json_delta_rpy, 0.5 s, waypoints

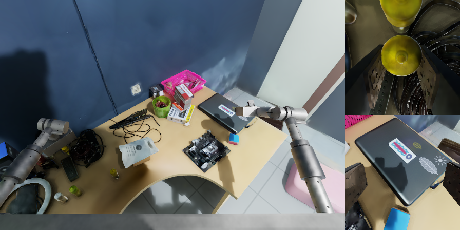R 727 -397 216, 73 0 -68, 0 -100 0, 78. L 576 598 63, 19 22 -96, 77 -63 0, 29. Base. Camera 83 -1 862, 69 0 -73, 0 -100 0

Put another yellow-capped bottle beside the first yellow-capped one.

{"left": {"position": {"x": -3.2, "y": -3.6, "z": 40.6}, "rotation": {"roll": -0.1, "pitch": -0.2, "yaw": 0.4}, "grip": 0.25}}
